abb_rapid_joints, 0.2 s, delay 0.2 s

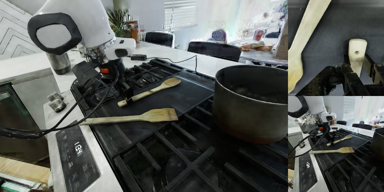R joints -28 5 -28 -129 13 147 -27, 332 -484 43, 18 -15 -97, 65 76 0, 25. Camera -58 -671 321, 81 25 -53, 25 -97 -8
MoveAbsJ [-28.5,5.0,-28.1,-129.4,12.9,146.5,-26.5], vmax, fine, tool0;
g_MoveTo 25.0;

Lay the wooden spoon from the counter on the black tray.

MoveAbsJ [-28.5,6.1,-28.1,-129.0,14.9,148.0,-29.1], vmax, fine, tool0;
g_MoveTo 0.0;
